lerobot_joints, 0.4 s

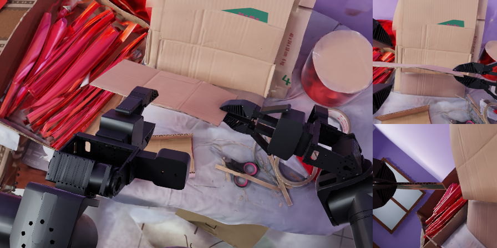R joints -5 -19 17 -72 -168 54 -44, 389 -20 205, 27 96 -6, -75 17 -64, 3. L joints -46 55 -90 -156 -50 89 -53, 356 118 276, 60 -22 -77, -78 2 -62, 54. Camera 152 27 1177, 20 2 -98, 12 -99 0
{"right_j1.pos": -5.2, "right_j2.pos": -18.6, "right_j3.pos": 16.6, "right_j4.pos": -72.5, "right_j5.pos": -168.0, "right_j6.pos": 54.3, "right_j7.pos": -44.2, "right_grip.pos": 3, "left_j1.pos": -45.8, "left_j2.pos": 54.5, "left_j3.pos": -90.3, "left_j4.pos": -156.2, "left_j5.pos": -50.5, "left_j6.pos": 89.2, "left_j7.pos": -52.7, "left_grip.pos": 57}

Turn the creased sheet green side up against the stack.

{"right_j1.pos": -5.0, "right_j2.pos": -18.8, "right_j3.pos": 17.1, "right_j4.pos": -73.1, "right_j5.pos": -168.8, "right_j6.pos": 53.2, "right_j7.pos": -44.6, "right_grip.pos": 0, "left_j1.pos": -45.9, "left_j2.pos": 54.1, "left_j3.pos": -91.5, "left_j4.pos": -154.9, "left_j5.pos": -52.5, "left_j6.pos": 88.7, "left_j7.pos": -54.2, "left_grip.pos": 56}
